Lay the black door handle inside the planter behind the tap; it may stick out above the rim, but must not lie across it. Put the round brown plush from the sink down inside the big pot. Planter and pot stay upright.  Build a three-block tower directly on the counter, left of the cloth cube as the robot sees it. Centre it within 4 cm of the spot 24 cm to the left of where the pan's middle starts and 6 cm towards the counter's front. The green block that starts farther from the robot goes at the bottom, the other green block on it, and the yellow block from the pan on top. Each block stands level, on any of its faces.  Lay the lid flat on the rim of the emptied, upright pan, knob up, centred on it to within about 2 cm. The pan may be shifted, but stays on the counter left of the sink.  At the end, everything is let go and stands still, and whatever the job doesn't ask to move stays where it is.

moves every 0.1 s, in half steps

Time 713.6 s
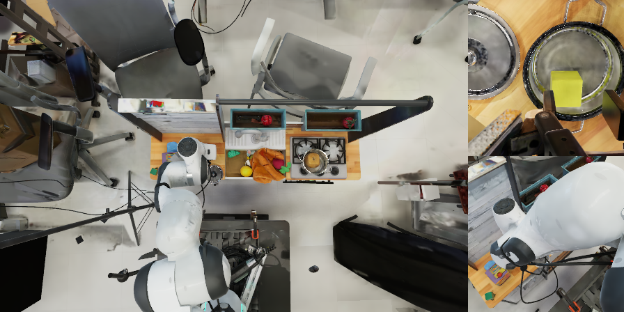C585 R458784278499600499430500571042e470640193

R504502504
hold
hold
hold
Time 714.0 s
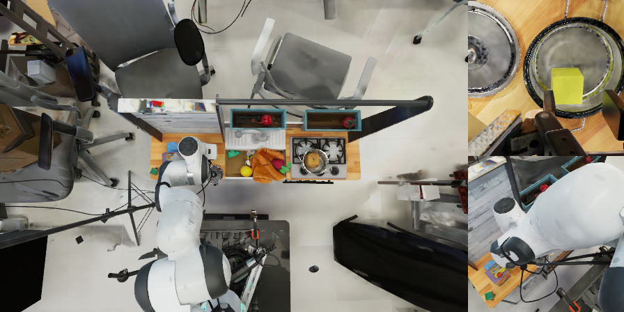C585 R459784279499600499430500571042e470641193

hold
hold
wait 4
R496514496500504500500
R490530497500510500500
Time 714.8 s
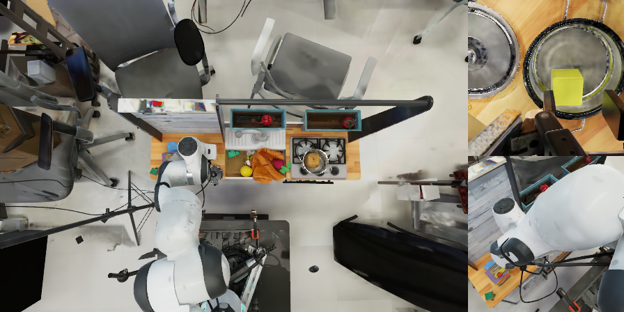C585 R458785278499600499431500572042e470641193

R490536497500510500500
R490538501502506500500
R494536505
R499534510
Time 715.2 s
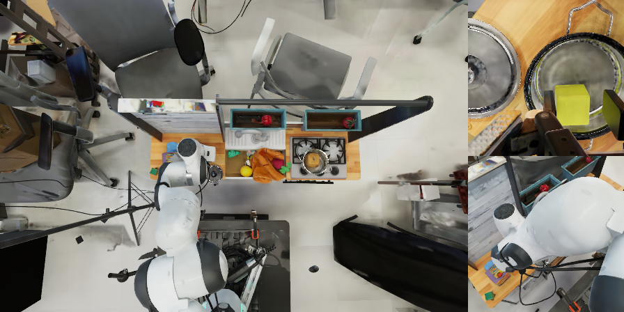C585 R457789277500600497433502574042e468644194

R499532512
R500532514
R500524514
R500522514
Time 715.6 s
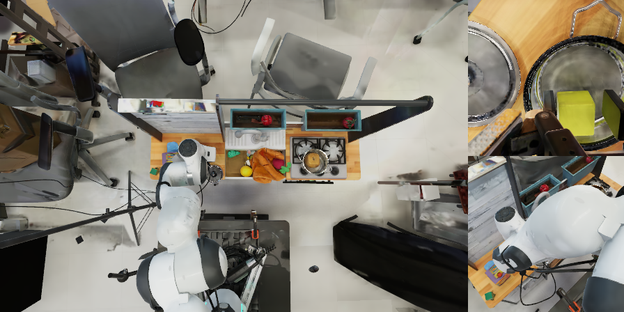C585 R457794276500600497433502574042e468648195

R500520514
R500520514
R506518513
R510518513
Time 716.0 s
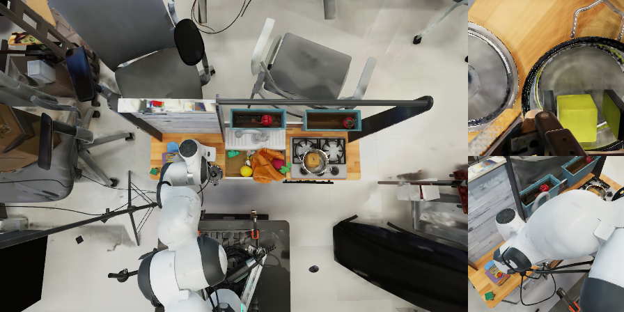C585 R457796277500600497433502574042e468650195

R514516513
R511510511
R507506511
R503504512
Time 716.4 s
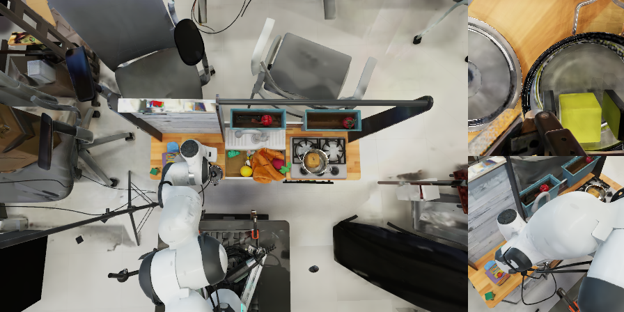C585 R459797277501600497433503574042e468651196

R501502512
R501502512
R501504510
R501504508502500502460
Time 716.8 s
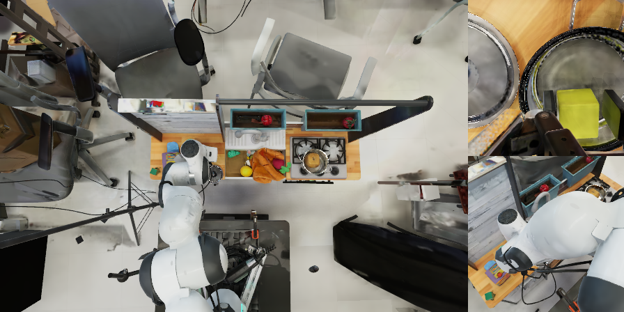C585 R459797278501600499433501574041e468651196

R500504504502500502460
R496502502500500502461
R494500501500500502471
R496500498500500502471
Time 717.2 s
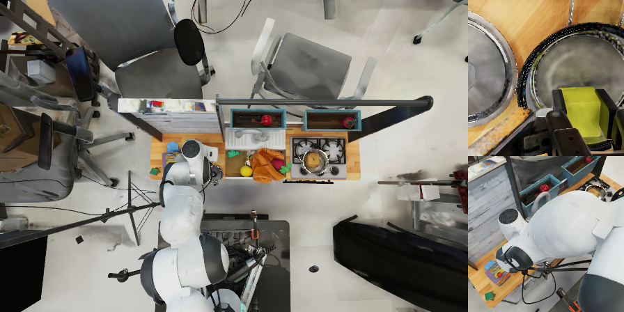C585 R459798278500600499434500575029e469651196

R498500498500498502471
hold
hold
hold
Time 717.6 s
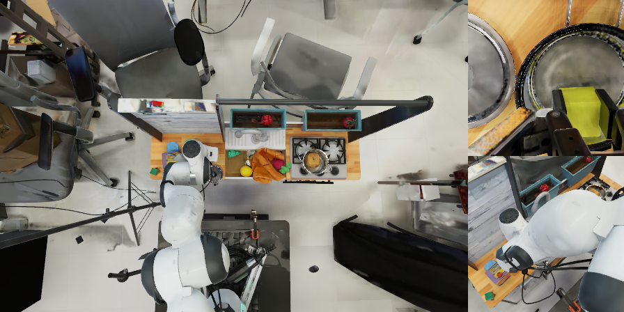C585 R459798278499600500434500575029e469651196

hold
hold
hold
hold
